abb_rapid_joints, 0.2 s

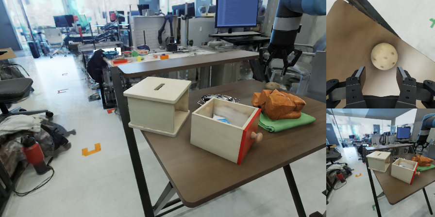R joints -202 -43 72 -126 -94 32, 766 -184 85, 8 -11 -99, -81 -58 0, 45. Camera 276 464 286, 84 -31 -45, -36 -93 -3
MoveAbsJ [-202.0,-43.3,72.4,-125.6,-94.0,32.1], vmax, fine, tool0;
g_MoveTo 45.3;

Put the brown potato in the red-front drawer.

MoveAbsJ [-202.8,-42.2,71.4,-125.7,-94.4,32.5], vmax, fine, tool0;
g_MoveTo 45.2;
